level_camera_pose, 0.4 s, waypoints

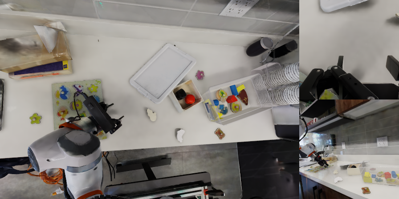R -45 653 52, 54 72 44, 65 -2 -76, 70. Camera 700, 16 97 17, 99 -17 0
R489663263554572544565498424070

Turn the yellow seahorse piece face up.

R521661253578545543548500412086
